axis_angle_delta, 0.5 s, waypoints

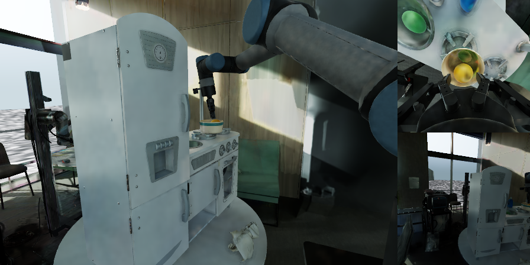R 635 -543 112, -16 -6 -98, 39 -92 -1, 66. Camera 303 447 207, 38 -91 -17, -92 -38 -1

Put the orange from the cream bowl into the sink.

position: -0.7 -0.2 -4.2; rotation: 0.13 -0.44 -0.89 0.9; gripper: 6.6
